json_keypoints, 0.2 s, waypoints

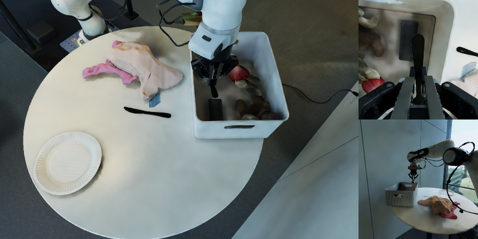R 697 -18 211, 5 -2 -100, -65 -76 -2, 12. Camera 904 -405 778, -30 35 -89, 75 67 1
{"arm": {"points": [690.8, -15.6, 331.1, 707.6, -5.2, 211.7, 686.8, -29.8, 210.9]}}

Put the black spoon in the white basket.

{"arm": {"points": [713.6, 10.9, 304.5, 732.7, 18.4, 185.8, 718.0, 4.5, 184.3]}}
